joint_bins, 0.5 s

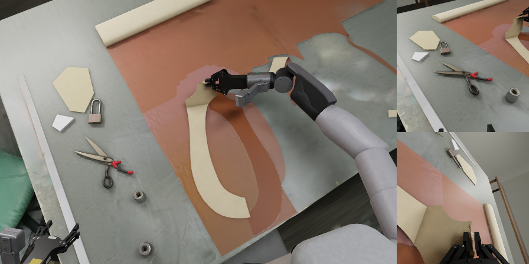R joints 69 22 -70 -37 9 -38 29, 682 -21 115, 47 84 -27, 55 -5 83, 9. L joints 43 59 -63 -91 -32 32 -72, 359 533 146, 70 -38 -60, -48 -88 0, 70. Camera 154 210 959, 39 -14 -91, -34 -94 0

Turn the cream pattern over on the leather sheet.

127 121 127 142 125 120 125 0 128 128 128 128 128 128 128 255
